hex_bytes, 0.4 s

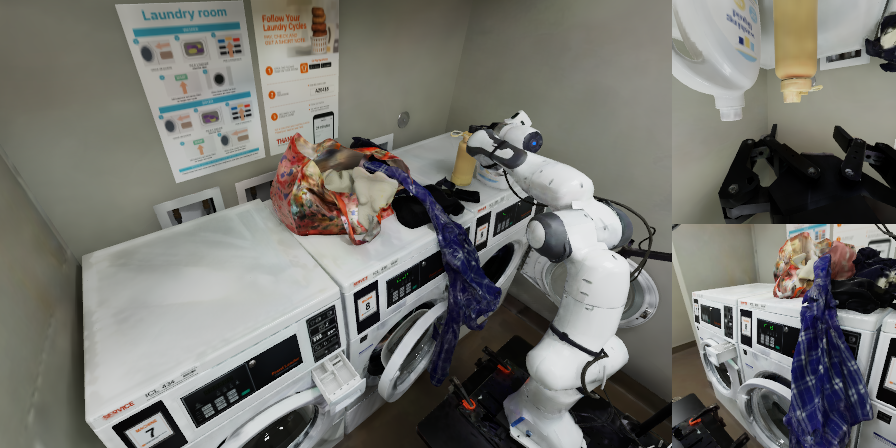R 597 443 1261, -4 20 98, -100 -2 -4, 88. Camera 752, 0 60 80, 100 0 0

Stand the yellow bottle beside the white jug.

802801805800800800013
